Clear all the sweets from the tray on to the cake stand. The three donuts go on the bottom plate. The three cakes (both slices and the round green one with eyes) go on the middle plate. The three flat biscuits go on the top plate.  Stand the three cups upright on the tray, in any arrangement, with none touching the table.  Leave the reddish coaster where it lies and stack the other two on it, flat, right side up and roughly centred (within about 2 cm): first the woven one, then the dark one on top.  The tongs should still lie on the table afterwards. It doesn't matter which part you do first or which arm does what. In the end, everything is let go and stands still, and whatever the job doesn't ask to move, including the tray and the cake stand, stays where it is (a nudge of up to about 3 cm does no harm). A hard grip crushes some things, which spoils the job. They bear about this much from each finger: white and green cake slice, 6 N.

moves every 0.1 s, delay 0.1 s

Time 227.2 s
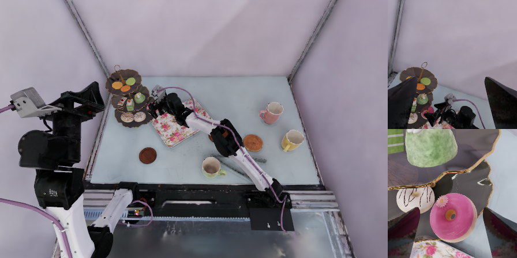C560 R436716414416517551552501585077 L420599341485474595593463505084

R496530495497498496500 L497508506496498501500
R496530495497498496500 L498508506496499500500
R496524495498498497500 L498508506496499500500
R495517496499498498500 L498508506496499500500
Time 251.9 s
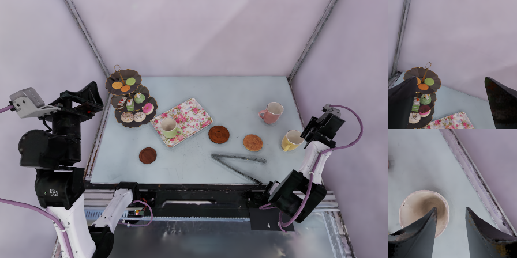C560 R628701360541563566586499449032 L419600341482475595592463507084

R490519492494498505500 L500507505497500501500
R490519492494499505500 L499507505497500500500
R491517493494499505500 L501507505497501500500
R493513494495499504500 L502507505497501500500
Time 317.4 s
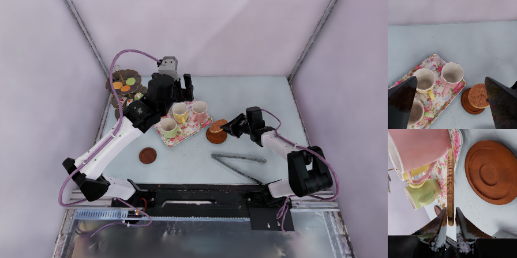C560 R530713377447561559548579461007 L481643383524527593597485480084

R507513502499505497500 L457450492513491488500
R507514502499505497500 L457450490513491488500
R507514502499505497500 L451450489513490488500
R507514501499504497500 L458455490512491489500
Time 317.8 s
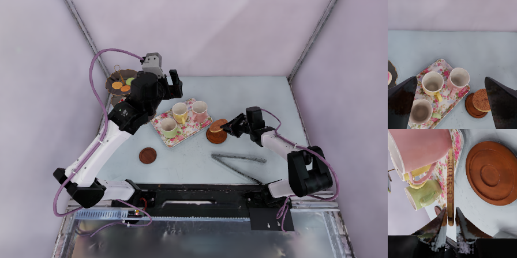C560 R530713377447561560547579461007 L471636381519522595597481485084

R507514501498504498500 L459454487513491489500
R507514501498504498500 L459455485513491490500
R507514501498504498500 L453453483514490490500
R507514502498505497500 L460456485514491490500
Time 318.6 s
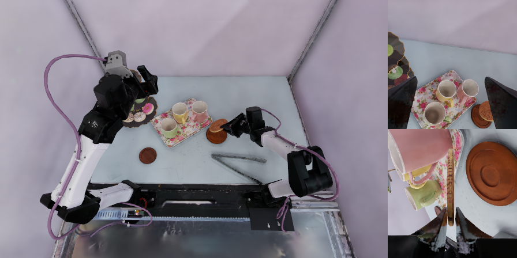C560 R530713377447561560547579462007 L450625375509513599596474494084

R507514501498504498500 L464460476514492492500
R507514501498505497500 L463460473515492492500
R507514502498505497500 L459459470516491493500
R507513501498504498500 L466460473515492493500
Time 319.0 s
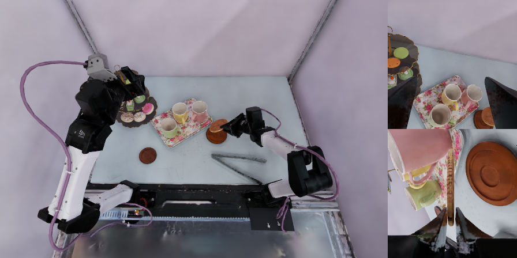C560 R530713377448561560547579461007 L441621370503508600596470499084

R506512501499504498500 L468460469516492494500
R506511501499503498500 L470461467516492495500
R505511501499503498500 L466460463517491495500
R505510501499503498500 L470462467516491495500
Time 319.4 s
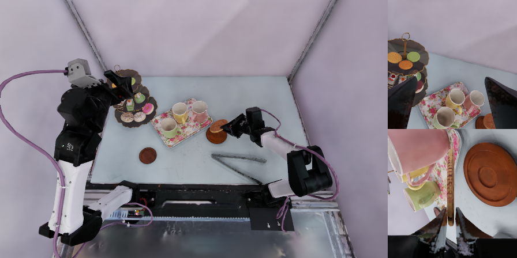C560 R530714377448561560548579461007 L432616363498502600595468503084

R505510501499503498500 L475461465517492496500
R505510501499503498500 L480464467516494497500
R505510501499503498500 L480464468516493497500
R505510501499503498500 L480467471515493498500
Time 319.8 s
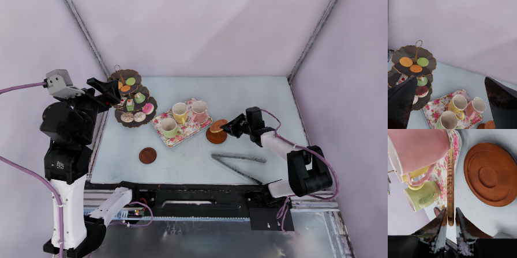C560 R530714377448561560548579461007 L425611354492494599594466506084

R505509501498503498500 L486468475514495498500
R504506501 L488469475514495498500
R502503501 L490469476514495499500
L491469476514496499500
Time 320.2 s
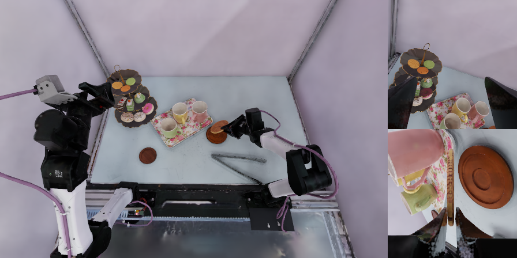C560 R531716377450563560548578459007 L422610351488491599593465508084

L489469476514495499500
L488469477514494499500
L489470477514494499500
L491470477514495499500
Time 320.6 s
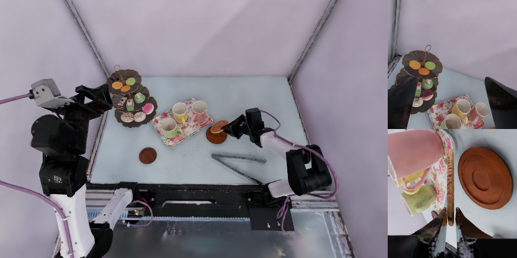C560 R531716377451563561548577459007 L421609348487489599593465508084

L490471479513495499500
L490472482512495499500
L492473485512495499500
L495473486512497499500
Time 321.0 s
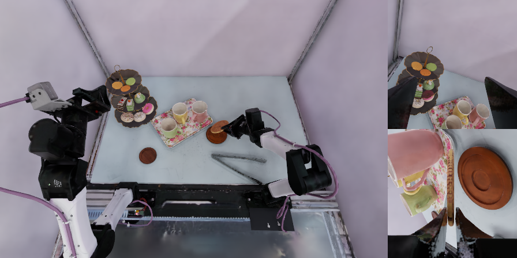C560 R531716377451563561548577458007 L420609346485488598593465509084

L495472485512497499500
L490472485512494499500
L491472485512494499500
L493472485512495499500
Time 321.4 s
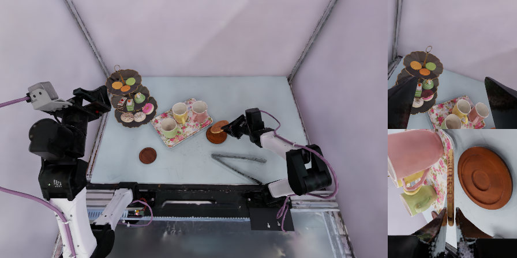C560 R531716377451563561548577458007 L421609346487488598593465508084

L491472485512495499500
L486472485512493499500
L486472485512493499500
L492472485512496500500
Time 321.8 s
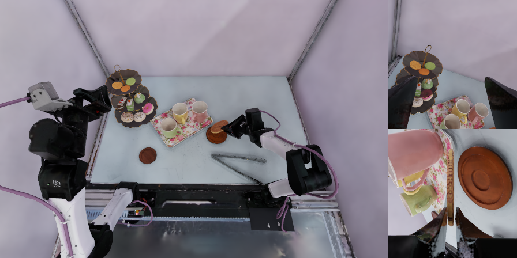C560 R531716377451563561548577458007 L420609346486488598593465509084

L497472486512498500500
L497472486512498500500
L496472485513497499500
L494472485513496499500
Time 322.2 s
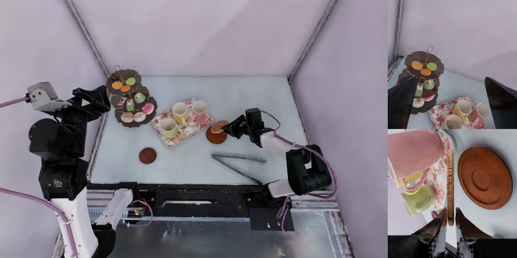C560 R531716377451563561548577458007 L420609346486488598593465509084

L493472485512496499500
L491472485512494499500
L491472486512494499500
L491472486512495499500
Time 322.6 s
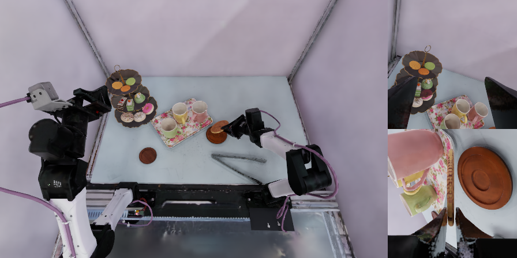C560 R531716377451563561548577458007 L421609346488488599593465507084

L488472486512493499500
L487472486512493499500
L493472486512496500500
L493472486512496500500
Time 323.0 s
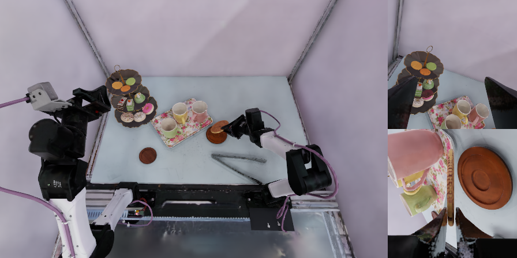C560 R531716377451563561548577458007 L420609346486488598593465509084

L494472486512496500500
R496508498 L494472486512496499500
R492515495 L492472486512495499500
R491520495 L489472486512494499500
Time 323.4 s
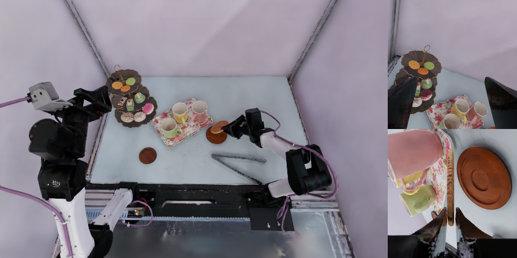C560 R531718377451563560548577458007 L422609346488488599593465507084

R492517498 L488472486512494500500
R495508504504501502500 L489472486512494500500
R497503506505501502500 L492472486512496500500
R498502504503501501524 L496472486512497500500
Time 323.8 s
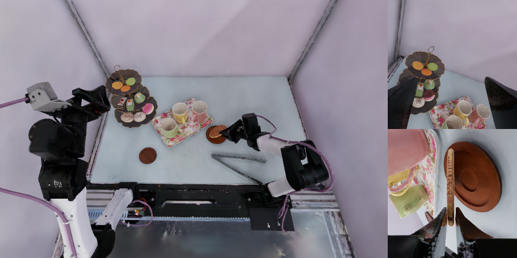C560 R529724375451564559548577457007 L420609346485488598593465510084

R498501502502500500524 L495472486512497499500
R498500501501500500520 L494472486512496499500
R498498501 L491472486512495499500
R498497501 L491472486512494499500
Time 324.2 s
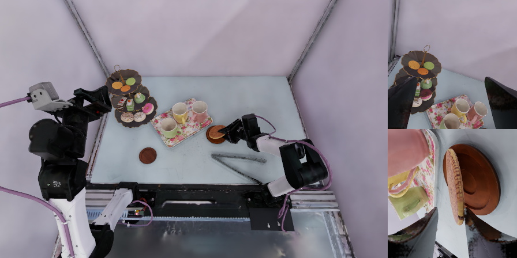C560 R529725375451563560548577458030 L422609346488488599593465507084

R498498501 L490472486512494499500
R498497502 L490472486512494499500
R502501501499500497500 L488472486512493499500
R506504500496500493500 L488472486512493500500
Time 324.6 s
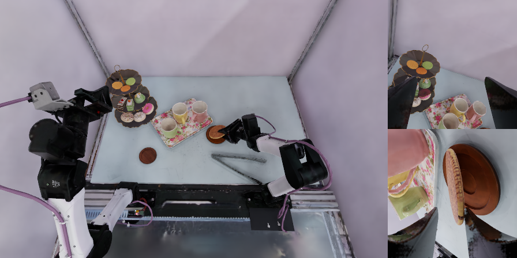C560 R530725375451563560548577458030 L422609346489488599593465506084

R508508498493500490500 L489472486512494500500
R510510497491499487500 L488472486512494500500
R509507498492499487500 L489472486512494500500
R509507497492499487500 L491472486512495500500
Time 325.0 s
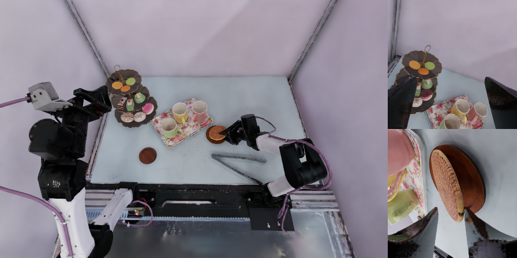C560 R532728374456571555552570452030 L421609346486488598593465509084

R511504493492498487500 L495472486512497500500
R512500491491498487500 L494472486512497499500
R511485492494498490500 L494472486512496499500
R510471493497498493500 L495472486512497500500
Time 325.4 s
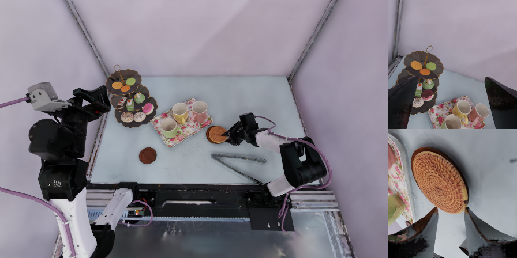C560 R535731371464580548559560446030 L420609346486488598593465509084

R500459492501493493500 L494472486512496500500
R491451492505488493500 L491472486512495499500
R477460492507482491500 L490472486512494499500
R467474489507478490500 L490472486512494499500
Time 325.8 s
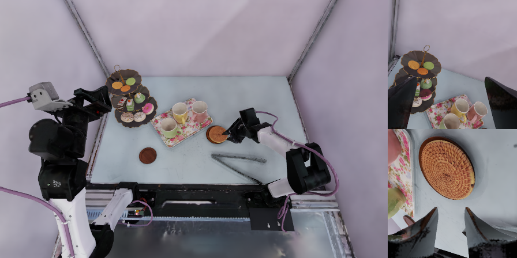C560 R534721370466581547565557450030 L421609346488488599593465507084

R463488487508476488500 L491472486512495499500
R462494489509475488500 L491472486512494499500
R461497492510476489540 L491472486512495499500
R459495495511476490540 L492472486512495499500
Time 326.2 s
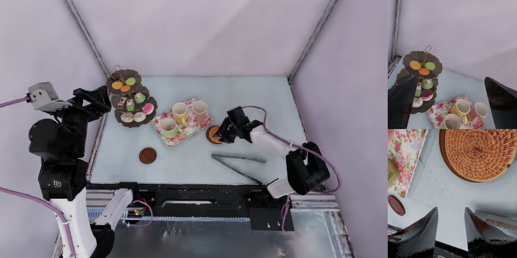C560 R521719365461582543580553471036 L421609346488488599593465507084

R457492497513476491540 L489472486512494499500
R454489499515476492516 L491472486512495500500
R452487499516476493511 L491472486512495500500
R451486500517475494500 L493472486512495500500
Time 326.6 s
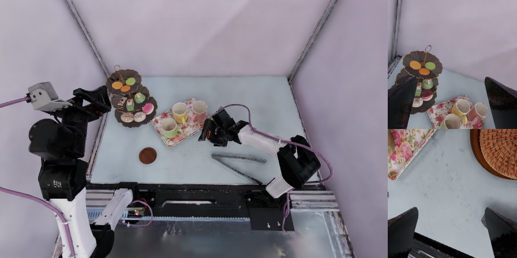C560 R508721360458582539588547496083 L421609346487488598593465508084

R449485500517475495500 L494472486512496499500
R449484501518475496500 L492472486512495499500
R448483500518476497500 L487472486512493499500
R447483500518476497500 L487472486512493500500
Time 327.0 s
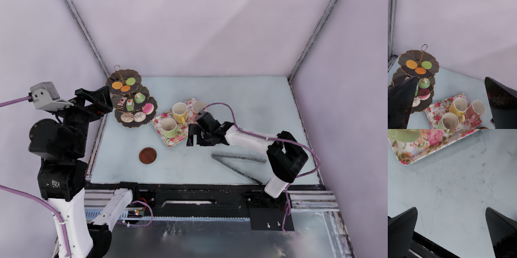C560 R494720357453581537588541523084 L422609346489488599593465506084

R446482499518475497500 L489472486512494500500
R446482499517475497500 L493472486512496500500
R448483498517475497500 L493472486512496500500
R450485497517475496500 L493472486512496499500
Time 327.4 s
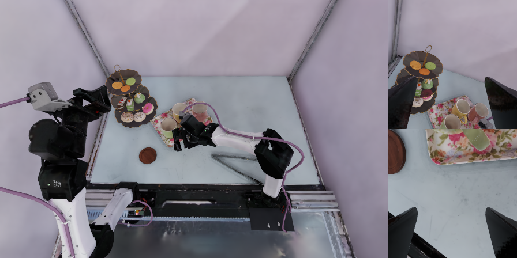C560 R478719354447578534581533549084 L421609346487488598593465508084

R452487495517475495500 L493472486512496499500
R454489493516475495500 L493472486512496500500
R456492492516475494500 L493472486512496500500
R458494491515475494500 L493472486512496500500
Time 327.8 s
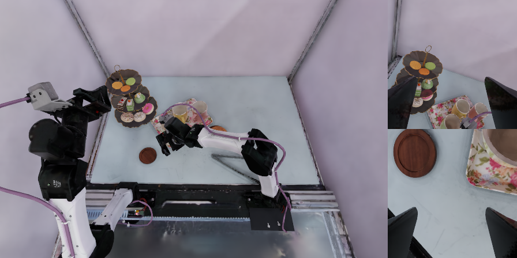C560 R462718351441575531567523571084 L421609346487488598593465508084

R459498491515475493500 L492472486512495499500
R460501490515475494500 L492472486512495499500
R465507491513477494500 L492472486512495499500
R469511491512479495500 L491472486512495499500
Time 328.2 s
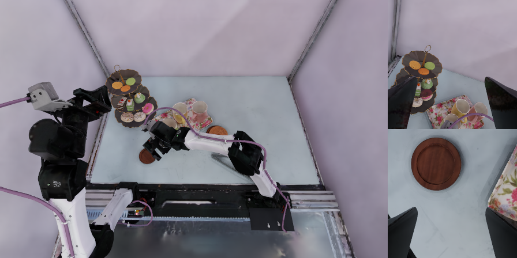C560 R449720348439575526550510586084 L421609346487488598593465508084

R477511495509485497500 L490472486512494500500
R483510497507489498500 L490472486512494500500
R488501499504493500500 L491472486512495499500
R488491501504495503500 L490472486512494500500
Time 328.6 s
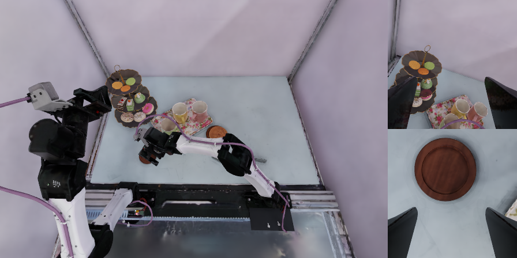C560 R445728346441577523538502592084 L421609346488488598593465507084

R488484501503496504500 L490472486512494500500
R489482501503497504500 L491472486512495500500
R489483501502497504500 L490472486512494500500
R489483501502497504500 L490472486512494500500
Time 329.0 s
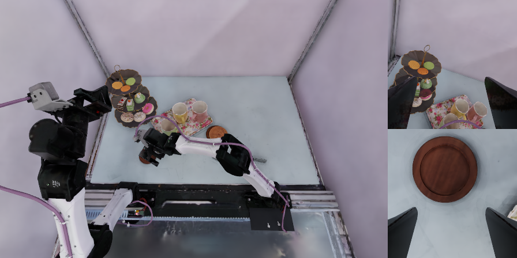C560 R444729347441577523537500593084 L422609346488488599593464507084

R490484501502497504500 L490472486512495500500
R491486500502497504500 L489472486512494500500
R491486501502498504500 L489472486512494500500
R491486501502498504500 L494472486512496500500
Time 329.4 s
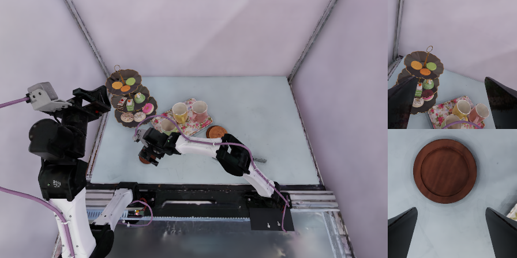C560 R444729347441577523537500593084 L420609346485488598593465509084

R491486501502498504500 L494472486512497500500
R491486500502498504500 L493472486512496500500
R491486500502498504500 L490472486512494500500
R491486501502498503500 L493472486512496499500
